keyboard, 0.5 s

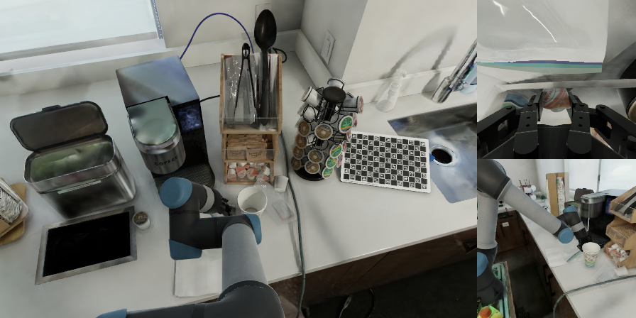R -40 883 465, 41 85 32, -62 0 79, 29. Camera 912, 0 80 59, 100 1 0

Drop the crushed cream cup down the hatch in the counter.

> a39 r70 s29 k1 q2 j1 x29
